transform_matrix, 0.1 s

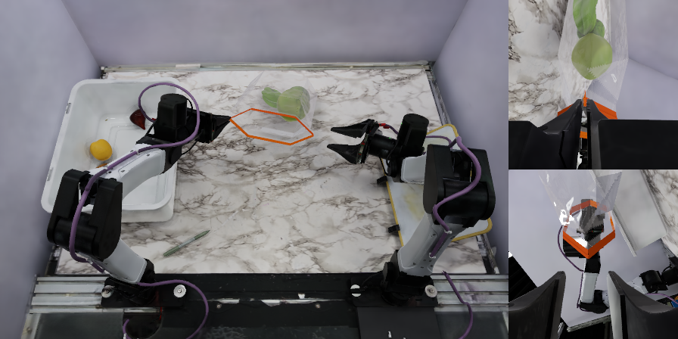R 358 -181 162, 47 87 -14, -50 13 -86, 43. L 411 113 175, 76 -43 -49, 49 -12 86, 7. Camera -195 16 970, 50 2 -87, 0 -100 -2
right matrix: 0.732 -0.495 0.468 0.358 -0.470 0.131 0.873 -0.181 -0.494 -0.859 -0.137 0.162; gripper: 0.043
left matrix: 0.431 0.487 0.760 0.411 0.895 -0.123 -0.429 0.113 -0.116 0.865 -0.489 0.175; gripper: 0.007

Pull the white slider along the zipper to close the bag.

right matrix: 0.731 -0.495 0.469 0.362 -0.473 0.129 0.872 -0.170 -0.492 -0.859 -0.140 0.160; gripper: 0.044
left matrix: 0.432 0.487 0.759 0.411 0.894 -0.123 -0.430 0.113 -0.116 0.865 -0.489 0.175; gripper: 0.000
